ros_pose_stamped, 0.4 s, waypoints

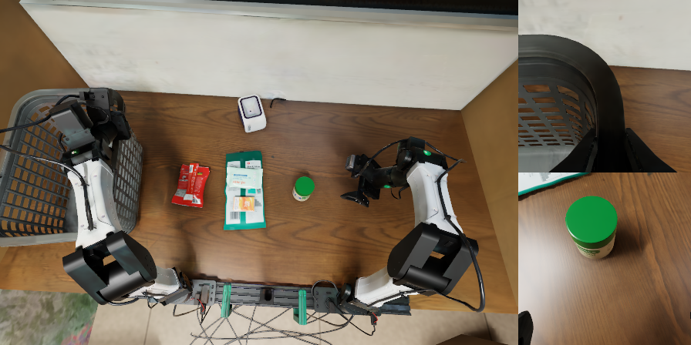R 335 -235 165, 16 62 -76, 97 -24 0, 97. L 447 442 291, 86 9 -51, 10 -100 -2, 18. Camera 26 36 908, 40 0 -92, 6 -100 2
right_pose: {position: {x: 0.3353, y: -0.2348, z: 0.1645}, orientation: {x: -0.740, y: -0.578, z: -0.271, w: 0.211}}
right_gripper: {position: 0.0972}
left_pose: {position: {x: 0.4465, y: 0.4425, z: 0.2910}, orientation: {x: -0.867, y: -0.039, z: -0.495, w: 0.032}}
left_gripper: {position: 0.0176}

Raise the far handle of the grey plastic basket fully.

right_pose: {position: {x: 0.3353, y: -0.2346, z: 0.1645}, orientation: {x: -0.741, y: -0.578, z: -0.270, w: 0.211}}
right_gripper: {position: 0.0966}
left_pose: {position: {x: 0.4206, y: 0.4301, z: 0.3262}, orientation: {x: -0.766, y: -0.026, z: -0.642, w: 0.020}}
left_gripper: {position: 0.0010}
